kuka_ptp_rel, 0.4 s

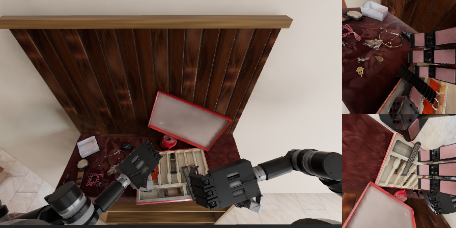R joints 143 -50 -144 -115 -51 -51 86, 324 -148 103, -48 33 -81, 51 86 5, 48, tips -26 91 161, -29 139 166, -35 162 143, -32 181 117. L joints 49 73 156 112 15 -52 157, 442 125 28, 9 -58 -81, -98 -18 2, 22, tips -20 -100 155, -29 -131 148, -41 -138 115, -39 -155 88. Torso joints 154. Base. Camera 111 0 741, 69 0 -73, 0 -100 0

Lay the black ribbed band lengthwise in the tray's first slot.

R: GRIP(47.5)
L: PTP_REL {A1 -1.69, A2 0.15, A3 -1.71, A4 3.05, A5 -3.80, A6 -3.44, A7 2.77}
L: GRIP(20.4)
